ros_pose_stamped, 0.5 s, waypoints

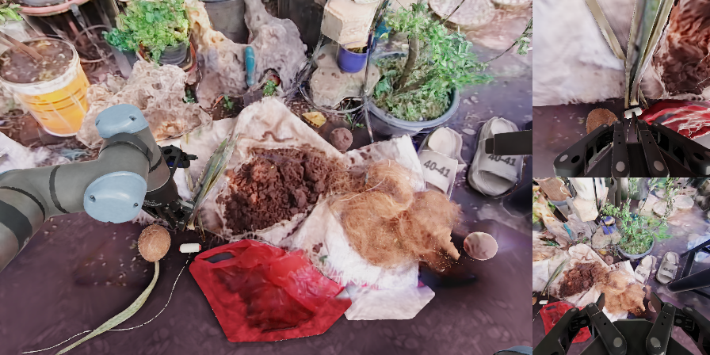R 376 -368 425, 50 -2 -87, -2 -100 1, 88. L 399 200 77, -27 -8 -96, -22 -96 14, 20. Camera 169 4 761, 45 -4 -89, -5 -100 2
right_pose: {position: {x: 0.3757, y: -0.3682, z: 0.4249}, orientation: {x: 0.966, y: -0.006, z: 0.258, w: 0.008}}
right_gripper: {position: 0.0876}
left_pose: {position: {x: 0.3993, y: 0.1998, z: 0.0768}, orientation: {x: 0.983, y: -0.121, z: -0.128, w: 0.055}}
left_gripper: {position: 0.0196}

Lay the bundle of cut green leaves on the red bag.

left_pose: {position: {x: 0.3920, y: 0.1979, z: 0.0459}, orientation: {x: 0.980, y: -0.139, z: -0.129, w: 0.052}}
left_gripper: {position: 0.0195}
